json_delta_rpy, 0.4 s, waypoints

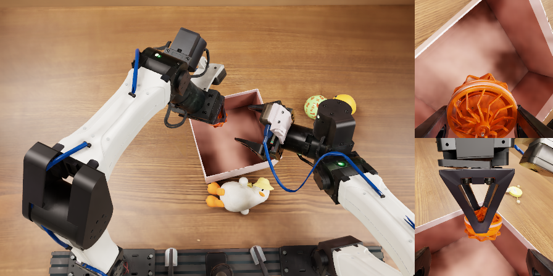R 294 -66 168, 42 85 -32, 91 -40 14, 77. L 332 7 133, -2 -48 -88, -41 -80 45, 51. Camera 64 29 785, 31 -1 -95, -2 -100 1

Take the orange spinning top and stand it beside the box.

{"right": {"position": {"x": -0.2, "y": 0.1, "z": 0.3}, "rotation": {"roll": 0.2, "pitch": -0.4, "yaw": 0.3}, "grip": 0.79}, "left": {"position": {"x": -4.9, "y": -5.8, "z": 22.6}, "rotation": {"roll": -2.6, "pitch": -1.8, "yaw": 0.2}, "grip": 0.11}}
